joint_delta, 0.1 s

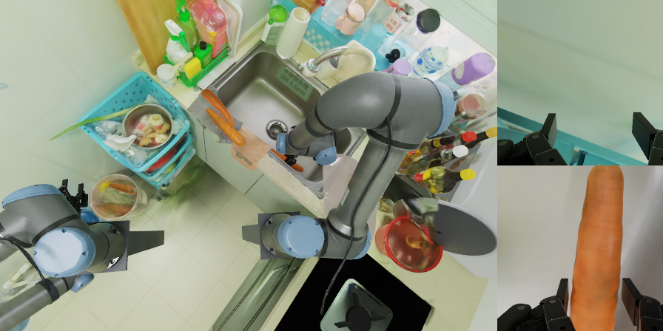R joints -97 -132 -133 -21 105 105, 334 -405 667, -24 30 -92, -87 36 34, 51. L joints 39 -179 -137 -34 36 60, 264 531 624, 99 6 -11, 8 35 93, 71. Camera 34 -57 1748, 25 -15 -96, -6 -99 14

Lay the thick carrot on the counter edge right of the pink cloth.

R501494500506501501500 L500500500500500500499
